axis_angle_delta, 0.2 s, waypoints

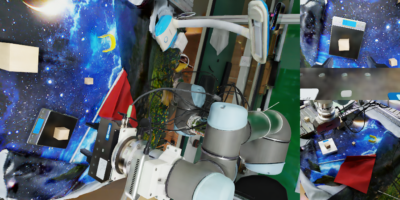R 636 135 139, 2 1 -100, -11 -99 -2, 65. Camera 991 -53 581, -81 11 -58, -59 -17 79

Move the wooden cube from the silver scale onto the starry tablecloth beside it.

position: 0.5 0.6 -0.9; rotation: 0.25 -0.92 -0.31 1.5; gripper: 6.5
